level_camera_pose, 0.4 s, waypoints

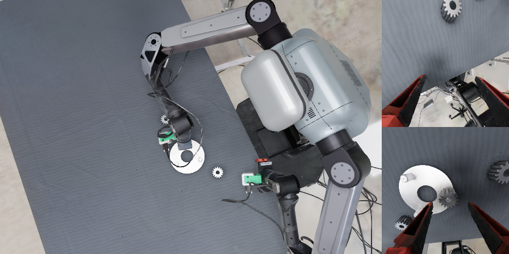R -17 1343 295, 1 100 0, -19 0 98, 62. L 257 1331 164, -21 93 29, -6 -31 95, 90. Camera 1406, 0 97 25, 100 -1 0
R496836324501600500481500598062 L564833291479593529494469595090

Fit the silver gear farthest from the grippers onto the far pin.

R477836347500600500508500600062
